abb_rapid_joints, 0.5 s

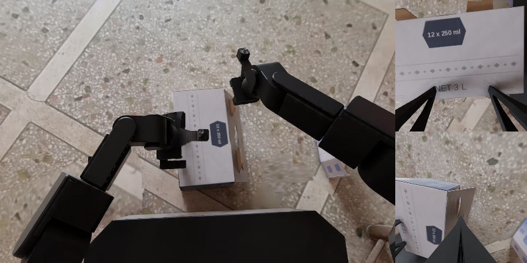R joints -52 18 78 -62 -79 -28 59, 506 -99 184, 6 18 -98, 19 -97 -17, 0. L joints 26 -19 -39 75 21 -62 -60, 380 71 172, 1 -36 -93, -100 3 -2, 99. Camera 226 64 950, 23 -5 -97, -5 -100 4
T_ROB_R: MoveAbsJ [-51.8,18.3,77.9,-62.4,-78.8,-28.0,59.2], vmax, fine, tool0;
T_ROB_R: g_MoveTo 0.0;
T_ROB_L: MoveAbsJ [26.4,-18.9,-38.6,74.6,21.4,-61.8,-59.7], vmax, fine, tool0;
T_ROB_L: g_MoveTo 98.7;

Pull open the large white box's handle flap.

T_ROB_R: MoveAbsJ [-52.4,17.3,77.7,-62.8,-79.0,-27.2,59.2], vmax, fine, tool0;
T_ROB_L: MoveAbsJ [25.7,-18.6,-39.2,74.2,21.3,-61.6,-60.2], vmax, fine, tool0;
T_ROB_L: g_MoveTo 100.0;
